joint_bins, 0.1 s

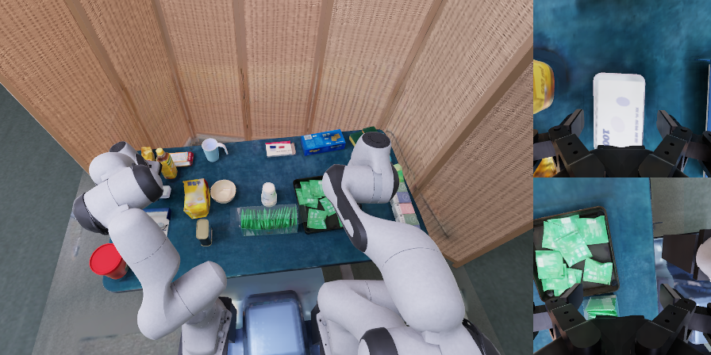R joints 0 -41 -1 -154 0 111 44, 323 -253 317, -2 0 -100, -100 -1 2, 85. L joints 38 37 -7 -108 -4 140 78, 530 548 31, -1 -15 -99, -100 -4 2, 82. Camera -152 1 1215, 54 3 -84, 2 -100 -2

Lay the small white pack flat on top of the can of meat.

128 128 128 128 128 128 128 255 128 128 128 128 128 128 128 247
